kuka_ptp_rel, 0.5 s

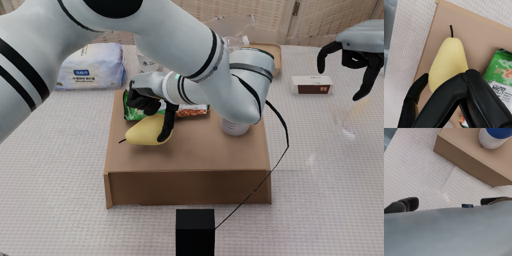R joints 39 -40 17 -92 -118 34 35, 425 -272 255, -18 30 -94, 85 52 0, 79, tips -3 88 132, -11 151 143, -18 80 87, -32 84 75, -49 86 65. L joints -124 -96 -10 -63 -86 84 82, 386 84 161, -16 -7 -98, 89 43 -18, 62, tips 22 85 129, 42 137 145, 31 82 79, 47 86 69, 60 82 58. Camera -65 1 689, 65 1 -76, 2 -100 0

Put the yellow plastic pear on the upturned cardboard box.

R: GRIP(84.1)
L: PTP_REL {A1 0.21, A2 -2.08, A3 0.07, A4 1.71, A5 0.53, A6 -0.29, A7 -0.32}
L: GRIP(16.9)
